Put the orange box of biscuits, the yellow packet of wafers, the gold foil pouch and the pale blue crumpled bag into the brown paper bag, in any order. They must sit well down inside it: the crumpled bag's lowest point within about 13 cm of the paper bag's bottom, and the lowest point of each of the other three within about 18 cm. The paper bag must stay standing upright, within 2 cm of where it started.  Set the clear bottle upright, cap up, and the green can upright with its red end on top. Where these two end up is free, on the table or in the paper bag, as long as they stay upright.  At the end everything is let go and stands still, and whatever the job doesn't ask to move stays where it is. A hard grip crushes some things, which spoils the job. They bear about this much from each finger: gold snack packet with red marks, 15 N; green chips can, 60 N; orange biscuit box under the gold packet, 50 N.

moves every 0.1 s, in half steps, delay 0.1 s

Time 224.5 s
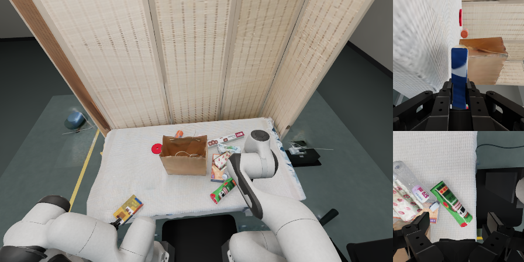C552 R556719342502600498504498400085e560633225 L383783300558510581506400507016e366662269

hold
hold
hold
hold
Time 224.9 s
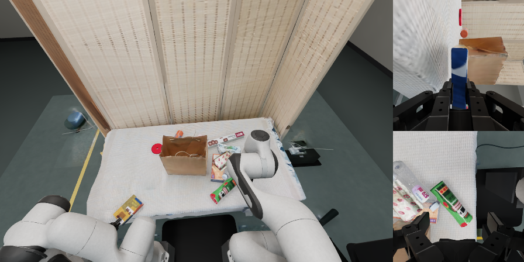C552 R556719342502600498504498400085e560633225 L383783300559509581506400507016e367662269

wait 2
L500482502500502504490
L500464504499504508490
L496446520497514534490
L493442533494522556490
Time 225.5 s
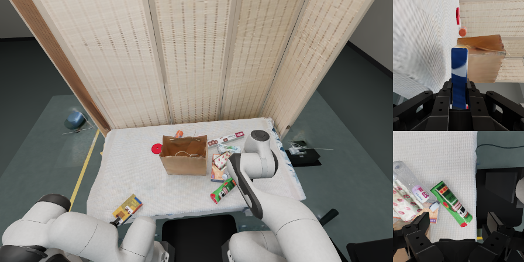C552 R556719342502600498504498400085e560633225 L382778301560512579513401506016e371657270

L493442546493534566490
L498444544496540562490
L494454540496548560490
L496452542498552556490
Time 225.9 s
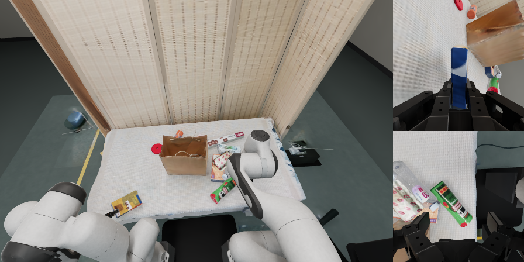C552 R556719342502600498504498400085e560633225 L380766310567547558560420495016e398635270

L499448546501556550490
L502448544503560547490
L501446546506564541490
L503442551508568537490
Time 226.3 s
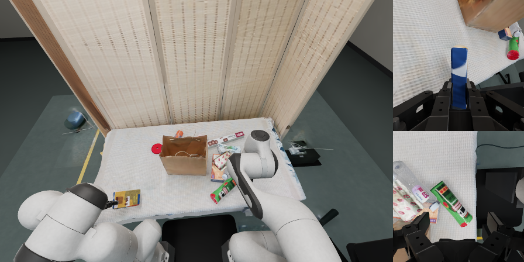C552 R556719342502600498504498400085e560633225 L380756319567567533574443466016e414628267

L511440553509572531490
L513438554509574527490
L520434558512576521490
L522434560514576518490
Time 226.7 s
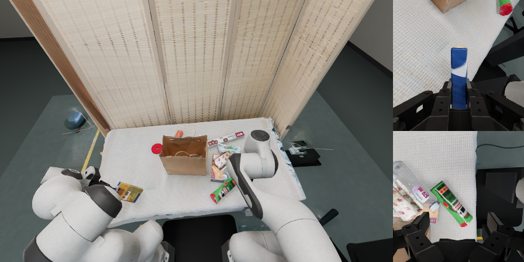C552 R556719342502600498504498400085e560633225 L383744330560580503554463425015e422626266

L532432565517578514490
L535430568519580512490
L545426573519580508490
L551424575520580506490
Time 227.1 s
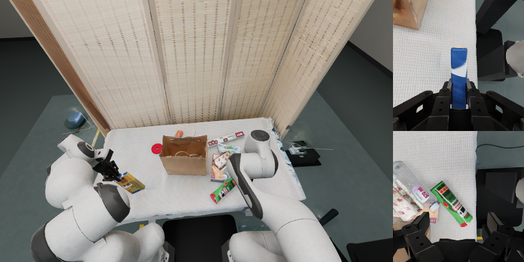C552 R556719342502600498504498400085e560633225 L390730344547586482503478403015e426626268

L560424580521580506490
L568424585523582506490
L576426586525582509490
L580426586525578511490
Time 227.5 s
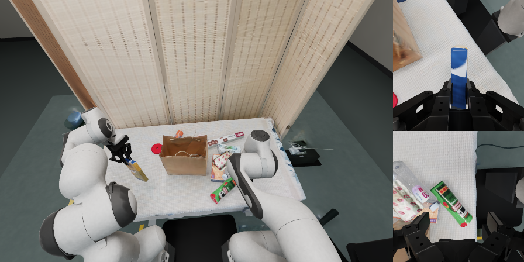C552 R556719342502600498504498400085e560633225 L403714360528592474445493417015e429626270

L584428587527574513490
L588430585527572515490
L592434584528568519490
L596436582528564523490
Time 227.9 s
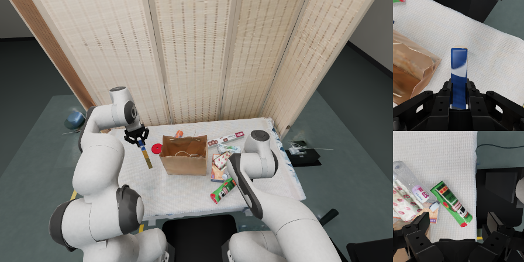C552 R556719342502600498504498400085e560633225 L421699378506598482409498458015e434626272

L603444575524556522490
L610448565520550522490
L624462550514538518490
L633470535511526515490
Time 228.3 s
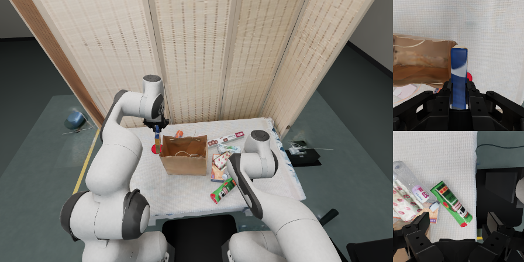C552 R556719342502600498504498400085e560633225 L444688393487599500401487497015e438626274

L639482514505512509490
L640486506
L623506500
L604520500
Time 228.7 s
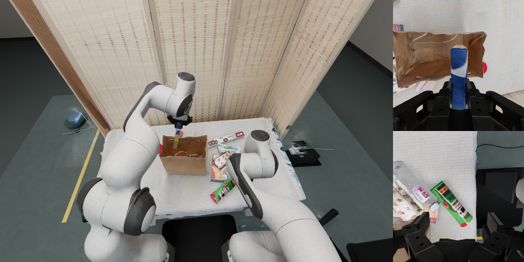C552 R556719342502600498504498400085e560633225 L476685395482598505402481505015e441628281

L562560502
L536586504
L510610503
L506614503
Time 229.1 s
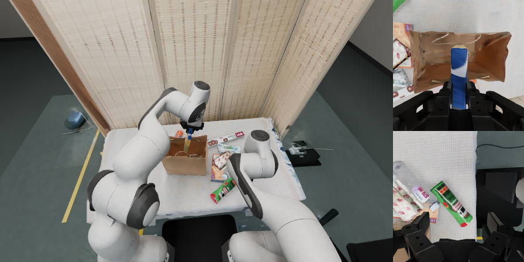C552 R556719342502600498504498400085e560633225 L484699395481598504402481505015e443630285

L502612502
L502614502
L504616502
L504614502
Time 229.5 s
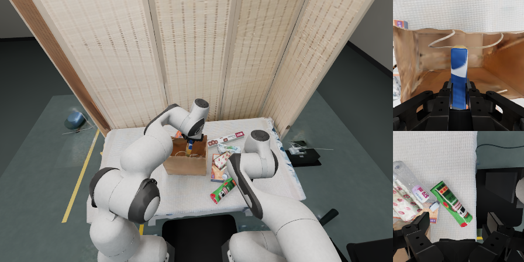C552 R556719342502600498504498400085e560633225 L484723395481598504402481505015e443632289

L504612504
L502612504
L504590504
L504568502
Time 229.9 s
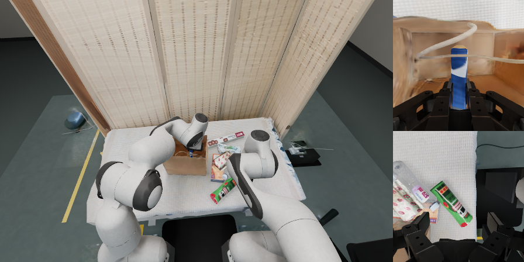C552 R556719342502600498504498400085e560633225 L484747395481598504402481505015e443636297

L504538504
L504530502
L504516502
L504504502
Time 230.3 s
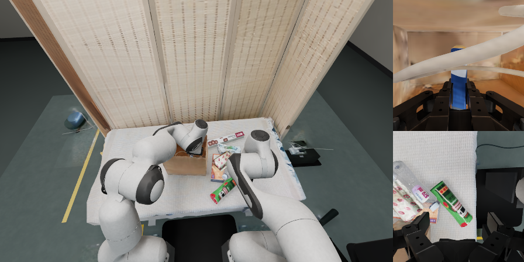C552 R556719342502600498504498400085e560633225 L484757395481598504402481505015e443638301

L502496502
L504496500
hold
hold
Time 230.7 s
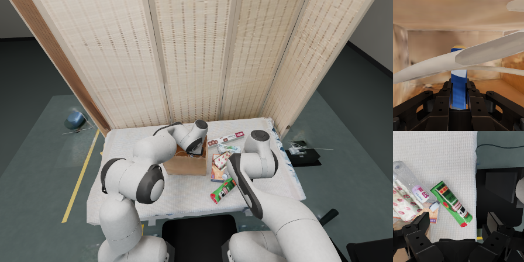C552 R556719342502600498504498400085e560633225 L485756395481598505402481505015e443639302

hold
hold
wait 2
L500500500500500500534
L500500500500500500534
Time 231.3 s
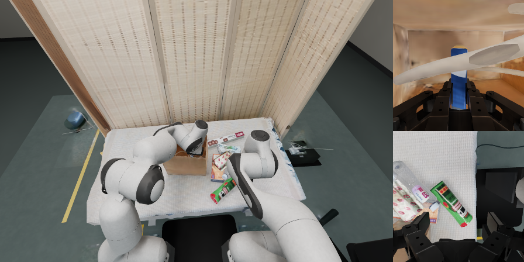C552 R556719342502600498504498400085e560633225 L485756395482598505402481504015e443638302

L500500500500500500534
L500500500500500500526
L500502500500500500516
L500502500500500500507
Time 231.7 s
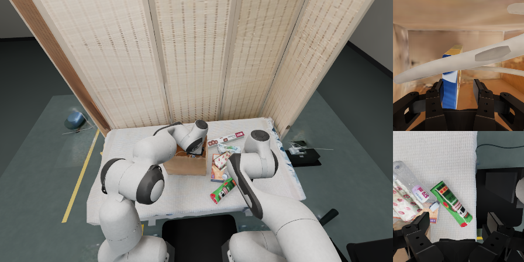C552 R556719342502600498504498400085e560633225 L485756395482598505402481504046e443638301

hold
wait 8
L500480500
L500460500
L498422498
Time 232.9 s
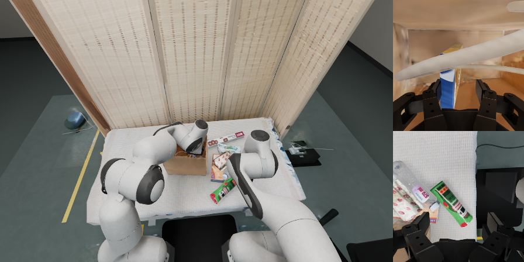C552 R556719342502600498504498400085e560633225 L485755396482598505402481504049e443638300

L499402494
L501378494
L501366494
L479382486498496498535
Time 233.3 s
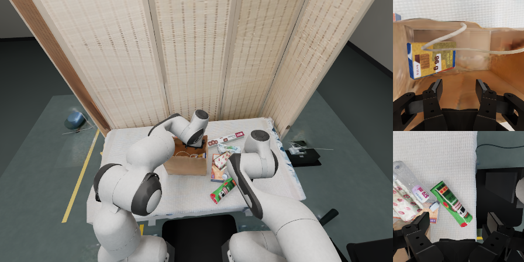C552 R556719342502600498504498400085e560633225 L485733396481598506402481504049e443633292

L458410476498490496535
L418454456499478492533
L393472443501470490524
L374478431503468490515
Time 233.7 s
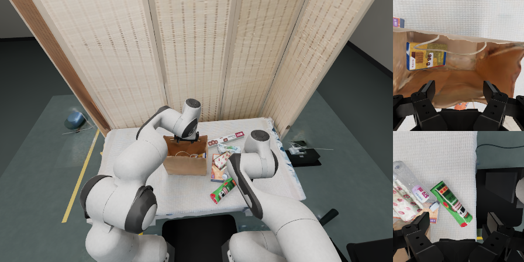C552 R556719342502600498504498400085e560633225 L469716389484599503402485488079e441628276

L378478434503468488506
L380480434501468488500
L378480438501468490500
L378478436501466490500
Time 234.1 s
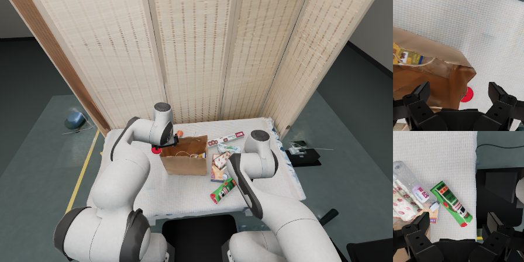C552 R556719342502600498504498400085e560633225 L446712377490599502406491467085e440625259

L380478434501466490500
L378478434501466490500
L378480436501468490500
L386478438499470490500
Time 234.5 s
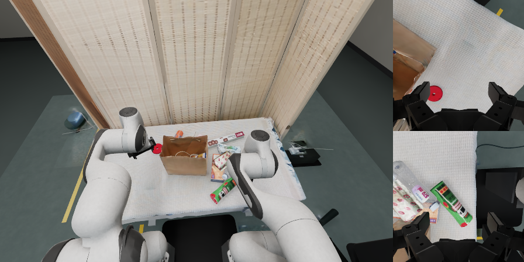C552 R556719342502600498504498400085e560633225 L419708364495600501418497443085e440625247

L389478441499470490500
L420484456499478492500
L448488473498486496500
L487496491
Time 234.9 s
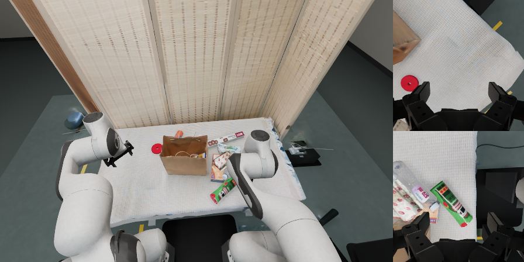C552 R556719342502600498504498400085e560633225 L399704353501600500430500428085e440626242

hold
hold
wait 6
R500512516498508504500
R499524530497514508500
